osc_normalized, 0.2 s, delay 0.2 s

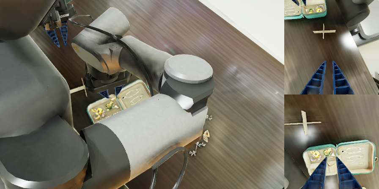R 247 51 66, 1 2 -100, 95 -32 1, 19. L 224 269 104, -18 -47 -86, -94 34 0, 15. Camera 32 -357 955, 28 35 -89, 78 -62 0

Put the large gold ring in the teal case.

[-0.063, 0.026, -0.038, -0.006, 0.002, 0.105, 0.73, 0.000, 0.000, 0.000, 0.000, 0.000, 0.000, 0.69]
